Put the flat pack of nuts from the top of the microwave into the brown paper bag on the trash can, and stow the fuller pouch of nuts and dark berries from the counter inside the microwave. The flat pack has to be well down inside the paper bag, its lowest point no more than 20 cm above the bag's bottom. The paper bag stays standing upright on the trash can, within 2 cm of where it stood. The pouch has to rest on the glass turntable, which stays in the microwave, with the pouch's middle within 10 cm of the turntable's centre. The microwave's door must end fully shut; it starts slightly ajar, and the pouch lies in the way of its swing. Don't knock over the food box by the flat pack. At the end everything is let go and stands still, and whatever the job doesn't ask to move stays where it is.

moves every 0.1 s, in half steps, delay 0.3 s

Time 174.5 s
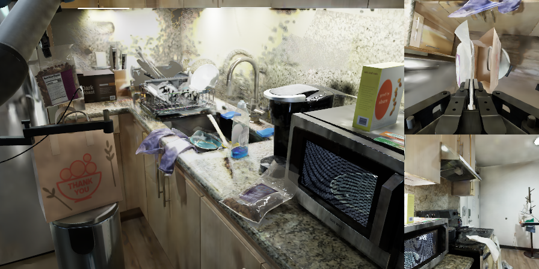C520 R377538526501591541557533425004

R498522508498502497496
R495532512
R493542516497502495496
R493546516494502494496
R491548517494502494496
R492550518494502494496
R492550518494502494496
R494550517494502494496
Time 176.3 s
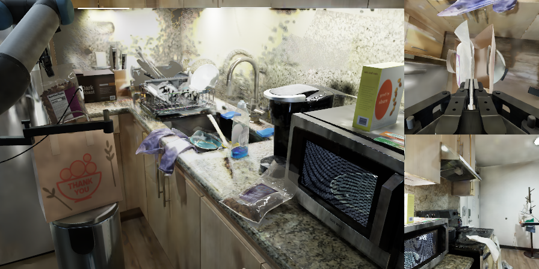C520 R373556533510593534558523422004

R494552513495502499496
R494552513495502499496
R494552513496502498496
R494552513495502496496
R495554512495502496496
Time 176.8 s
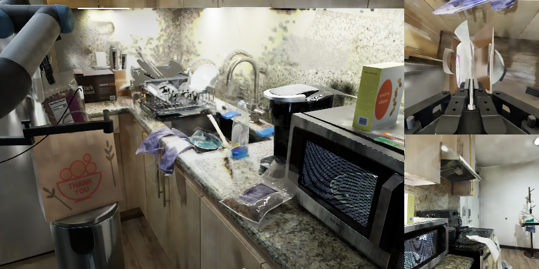C520 R372563535512594532558520421004

R495554512
R494554510
R494554510
R494554510
R495554507497502499496
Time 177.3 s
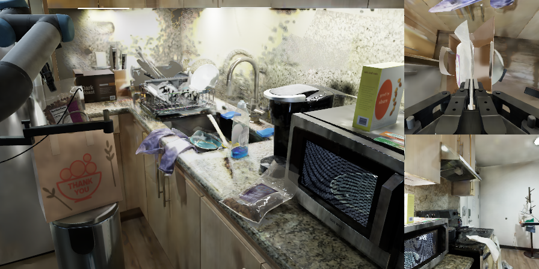C520 R372570537513594530557517420004

R495554507
R495554507
R495554507
R495554507
R498554508497500499496
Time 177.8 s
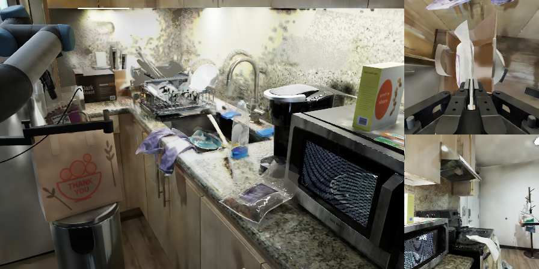C520 R371577539514595529557516420004

R498554508
R500554507
R500556507496500500496
R499556505
R499556505
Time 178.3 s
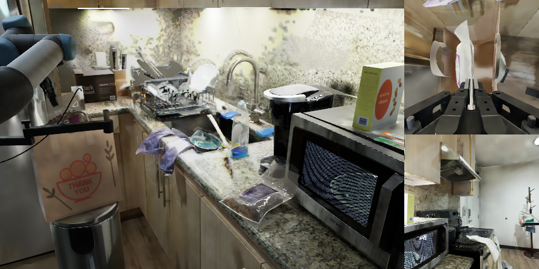C520 R370585540514595528557516419004

R499554505
R498554508497500499496
R498554508
R496554509496502498496
R496554509
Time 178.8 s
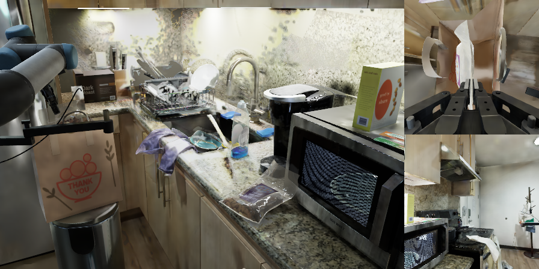C520 R370592541514595527557514419004

R496554509496504498496
R496554509496504498496
R496554509497504499496
R496554509497504499496
R496554509
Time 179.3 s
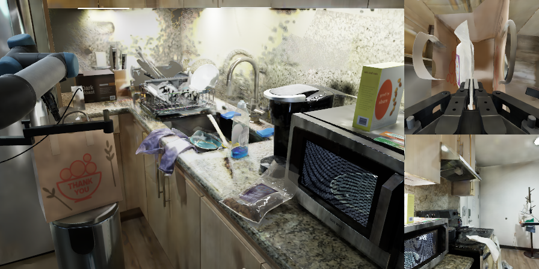C520 R369599543515595526557513419004

R498554508497502499496
R498554508
R500554507
R500552507496500498496
R500548507
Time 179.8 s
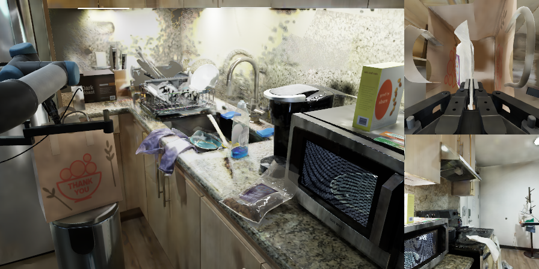C520 R369607544516596525556512418004

R499544505
R500540504
R500536504
R500532504
R499530503499498498496
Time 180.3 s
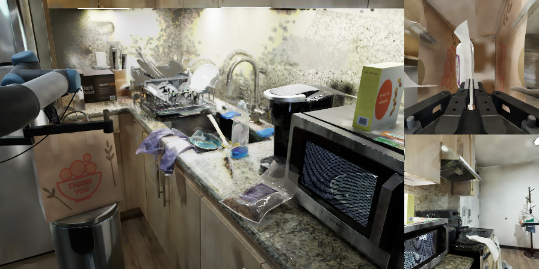C520 R369613546517596523556510418004

R497528502
R497524502
R494522501
R494520501498498501496
R493520500
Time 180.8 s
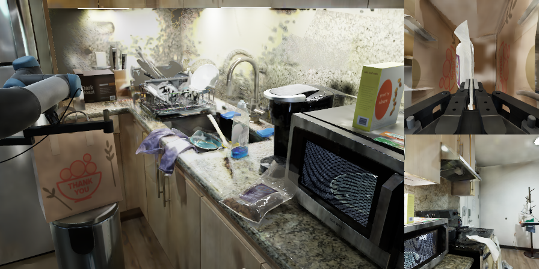C520 R368617546517596523556510418004

R493518500
R493516500
R493516500
R495514499
R496514500498498501496
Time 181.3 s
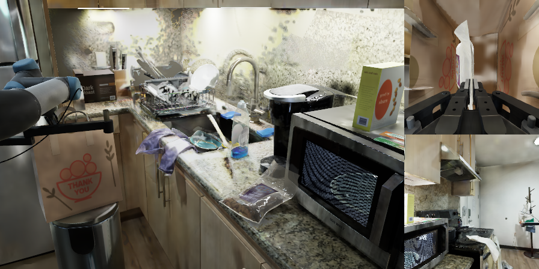C520 R367620547517596523557510418004

R496512500
R496512500
R496512500
R496510500
R496510500
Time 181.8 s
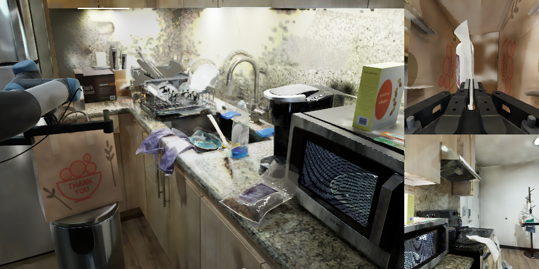C520 R367621547516596523557510419004

R494508501
R494508501
R494508501500498500496
R496506500
R498504501
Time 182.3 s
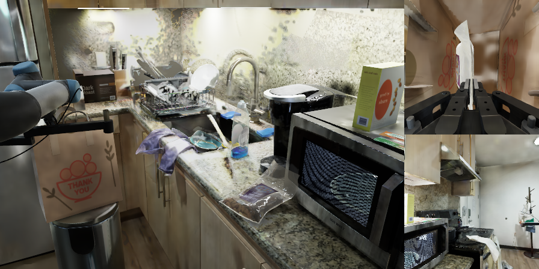C520 R366622547516596523558509419004

R498504501
R499504498
R499504498
R499504498
hold
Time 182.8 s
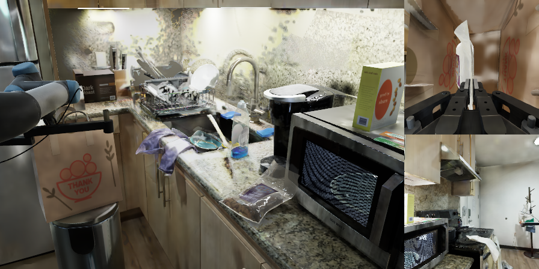C520 R366623547516596523558509419004

hold
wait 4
R500498500500500500514
R500498500500500500511
R500498500500500500511
R500498500500500500511
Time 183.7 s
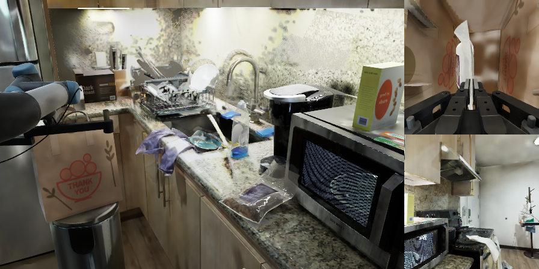C520 R365624547516596523558509419004

hold
hold
hold
hold
hold
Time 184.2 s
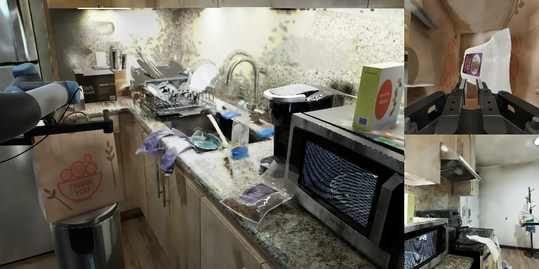C520 R365624547516596523558509419015

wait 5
R503490498500502500500
R509478495
R512468493501506502500
R516458491503506501500
R517454490503508501500
R519452489503508501500
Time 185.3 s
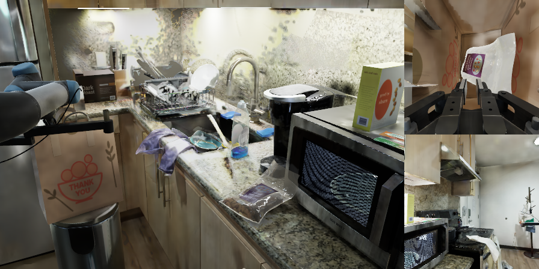C520 R365623547516596522558509419015

R519454489502508499500
R517454490500506500500
R515452489
R511450491501502502500
R509448492503500501500
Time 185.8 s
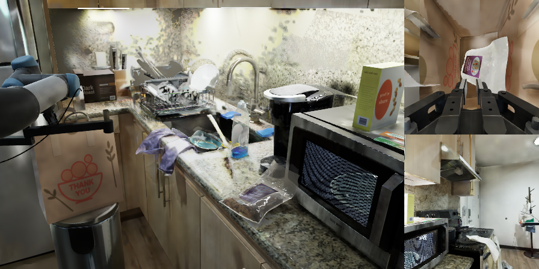C520 R367616545516596523555510417015

R508446491
R507446492503498501500
R507446492503496501500
R506456494
R508456493
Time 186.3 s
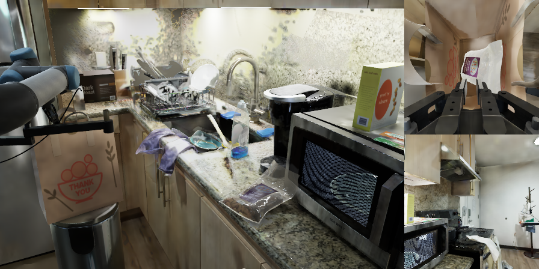C520 R368609544516596523555511417015

R508456493
R507454492503498501500
R507450492
R507448492
R508448491504498502500
